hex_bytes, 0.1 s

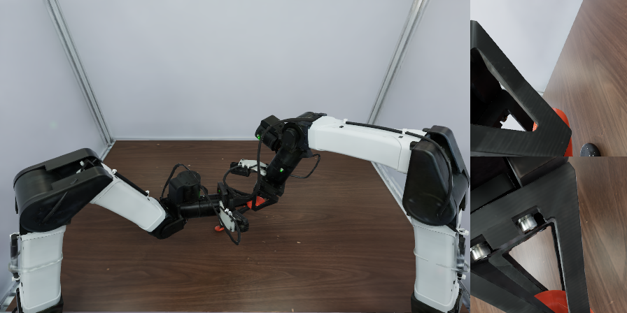R 59 511 434, -45 88 -15, 25 29 92, 50. L 42 519 442, 96 14 24, -6 95 -31, 20. Camera 654, 0 63 77, 100 0 0

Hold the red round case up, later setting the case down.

800800800800800800810800800800800800800DF6
